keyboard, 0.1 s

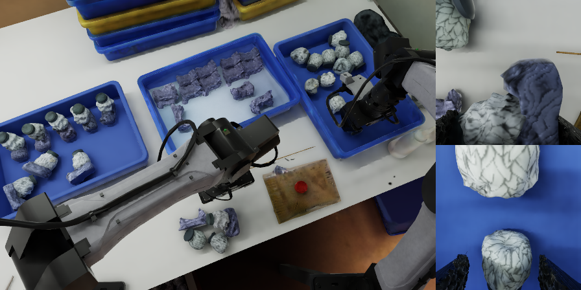R 359 667 306, 1 100 -1, 93 0 38, 55. L 9 616 131, -1 100 0, 92 1 39, 67. Camera 702, 0 94 35, 100 0 0

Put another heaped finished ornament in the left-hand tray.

R> a1 r12 q1 L> a11 r5 w5 e1 x6
